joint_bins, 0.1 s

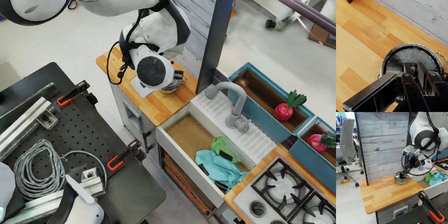R joints 0 50 4 -109 112 160 32, 607 70 84, 43 40 -81, 66 -75 -2, 17. Camera 248 -392 881, 30 37 -88, 78 -63 0

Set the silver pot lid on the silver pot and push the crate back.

128 130 128 129 129 128 127 0
